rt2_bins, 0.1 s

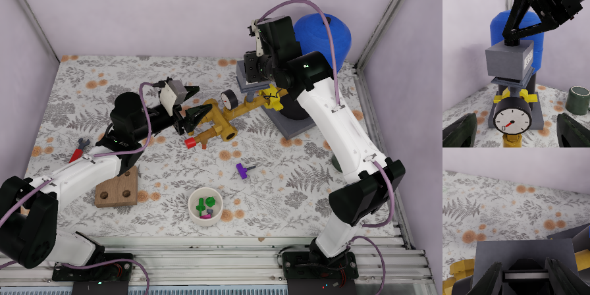R 429 -116 346, 75 17 -64, 24 -97 2, 30. L 342 22 306, 52 -85 1, -85 -52 1, 59. Camera -161 4 956, 49 -4 -87, -1 -100 4

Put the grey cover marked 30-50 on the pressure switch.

0 128 128 128 128 128 128 255 128 128 128 128 128 128 90
